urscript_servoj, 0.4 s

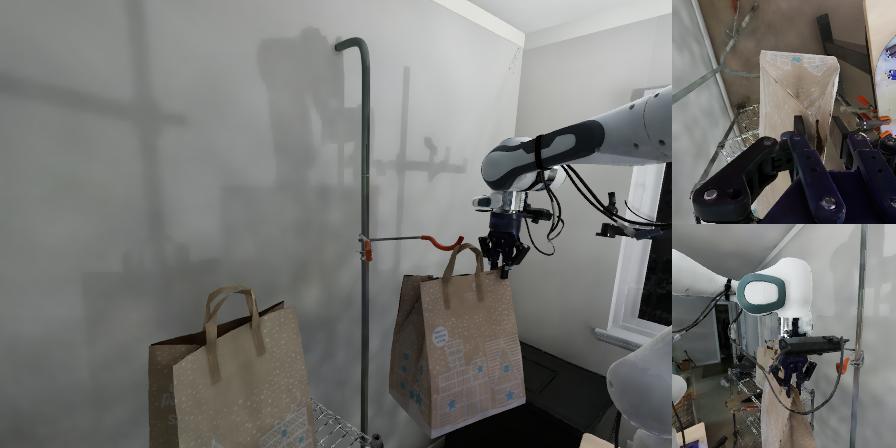R joints -33 -22 -3 -129 1 105 -106, 352 -246 329, 1 5 -100, -95 32 1, 28. Camera 79 658 605, 69 -70 -17, -71 -70 1
servoj([-0.5737, -0.3904, -0.0478, -2.2454, 0.0196, 1.8300, -1.8444])
rq_move(174)

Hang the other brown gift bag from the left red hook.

servoj([-0.5733, -0.5914, 0.0640, -2.4117, 0.0943, 1.8457, -1.4830])
rq_move(255)
